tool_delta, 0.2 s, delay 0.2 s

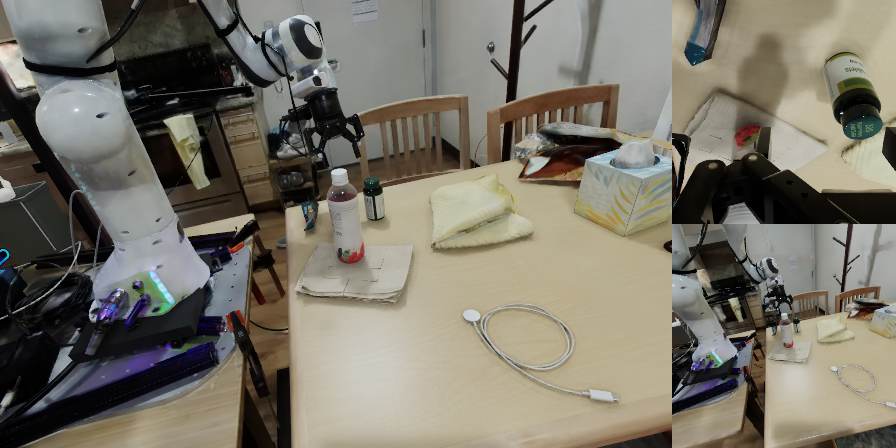R -37 325 823, 17 89 -42, 93 -1 36, 81. Camera 480, -9 52 85, 99 17 0

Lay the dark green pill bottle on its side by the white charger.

R509542525499484495505
